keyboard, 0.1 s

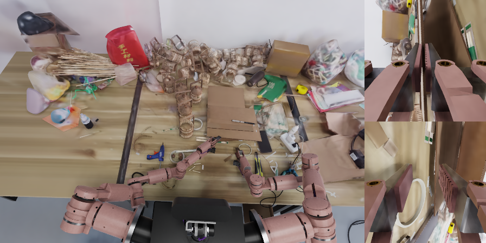R 334 1220 570, -6 47 88, -3 -88 47, 31. L 214 1160 632, 69 29 66, -9 94 -32, 4. Camera 1267, -1 84 55, 100 1 0

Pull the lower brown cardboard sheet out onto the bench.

R> x1 L> r5 w2 l1 x4
